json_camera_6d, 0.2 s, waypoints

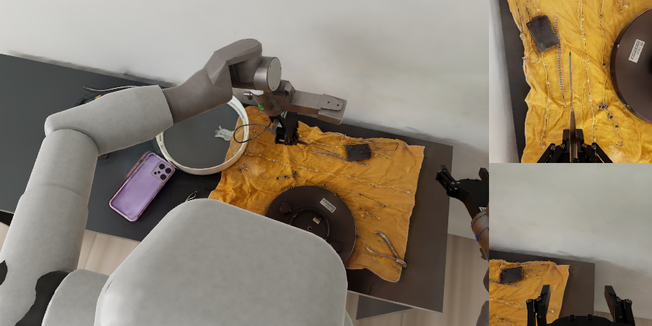R 427 18 899, 7 -56 83, 100 9 -3, 70. L 112 -54 1042, 35 45 82, -32 88 -35, 8. Camera 1023, 0 -36 -93
{"right": {"position": [0.427, 0.018, 0.899], "rotation": [0.054, -0.826, -0.562, 0.996, 0.086, -0.031], "gripper": 0.070}, "left": {"position": [0.112, -0.054, 1.042], "rotation": [0.879, 0.138, -0.457, -0.319, 0.882, -0.347], "gripper": 0.008}}

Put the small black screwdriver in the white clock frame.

{"right": {"position": [0.427, 0.018, 0.899], "rotation": [0.054, -0.826, -0.562, 0.996, 0.086, -0.032], "gripper": 0.070}, "left": {"position": [0.077, -0.060, 1.045], "rotation": [0.890, 0.108, -0.444, -0.284, 0.892, -0.352], "gripper": 0.000}}
